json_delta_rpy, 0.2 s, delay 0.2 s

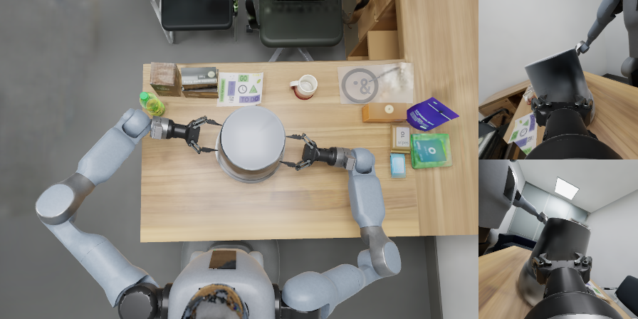R 450 -201 948, 12 99 9, 92 -15 35, 91. L 491 26 945, -11 -95 -30, -91 21 -34, 91. Camera 284 -42 2089, 11 0 -99, 0 -100 0

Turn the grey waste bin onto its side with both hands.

{"right": {"position": {"x": -1.0, "y": 0.9, "z": -0.1}, "grip": 0.82}, "left": {"rotation": {"roll": 0.0, "pitch": -0.1, "yaw": -0.2}, "grip": 0.82}}
